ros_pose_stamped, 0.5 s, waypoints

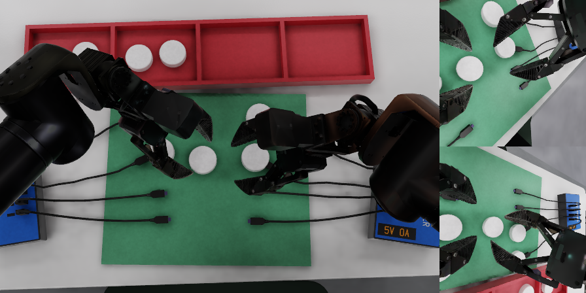R 443 -29 53, -6 64 -76, 100 9 0, 58. L 459 34 37, -27 -50 -82, -88 48 0, 60. Camera 298 4 842, 21 -1 -98, 1 -100 1
right_pose: {position: {x: 0.4431, y: -0.0292, z: 0.0532}, orientation: {x: -0.635, y: -0.691, z: -0.231, w: 0.256}}
right_gripper: {position: 0.0580}
left_pose: {position: {x: 0.4589, y: 0.0340, z: 0.0367}, orientation: {x: 0.484, y: -0.823, z: 0.153, w: 0.254}}
left_gripper: {position: 0.0598}

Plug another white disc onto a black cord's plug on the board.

right_pose: {position: {x: 0.4524, y: 0.0064, z: 0.0472}, orientation: {x: -0.552, y: -0.765, z: -0.194, w: 0.270}}
right_gripper: {position: 0.0591}
left_pose: {position: {x: 0.4329, y: 0.0677, z: 0.0502}, orientation: {x: 0.536, y: -0.778, z: 0.189, w: 0.266}}
left_gripper: {position: 0.0334}
